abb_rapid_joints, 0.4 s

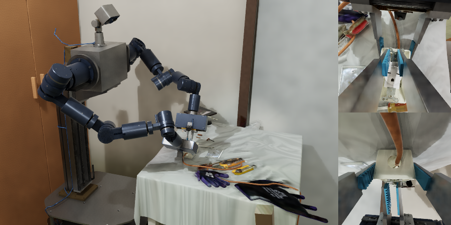R joints 142 -105 68 45 51 -72 -63, 499 -43 32, 7 76 -65, -100 9 0, 61. L joints -142 -114 143 -40 -47 67 41, 503 -37 68, 2 -49 -87, -100 -3 -1, 14. Camera 994 -1677 871, -32 88 -34, 94 34 0
T_ROB_R: MoveAbsJ [141.5,-105.3,68.2,45.1,51.2,-72.2,-62.6], vmax, fine, tool0;
T_ROB_R: g_MoveTo 60.7;
T_ROB_L: MoveAbsJ [-141.9,-114.5,143.4,-39.9,-46.9,66.6,40.6], vmax, fine, tool0;
T_ROB_L: g_MoveTo 13.7;

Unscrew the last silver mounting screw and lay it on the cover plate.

T_ROB_R: g_MoveTo 52.6;
T_ROB_L: MoveAbsJ [-141.9,-114.5,143.4,-40.1,-47.2,66.7,40.5], vmax, fine, tool0;
T_ROB_L: g_MoveTo 12.1;
